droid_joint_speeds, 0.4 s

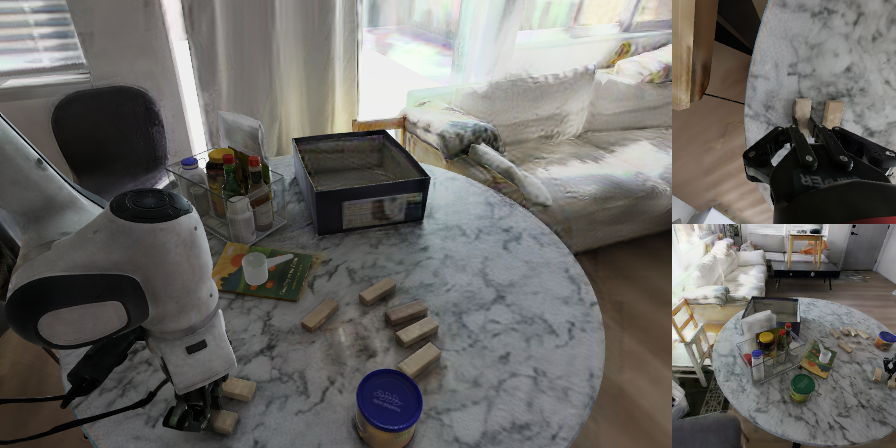R joints -18 14 -8 -148 6 161 37, 391 -201 21, -2 0 -100, 93 36 -2, 24. Camera 222 -531 569, 68 47 -57, 57 -82 0

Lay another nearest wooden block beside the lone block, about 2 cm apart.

[-0.01, 0.00, 0.01, 0.00, 0.00, 0.00, 0.00, 1.00]
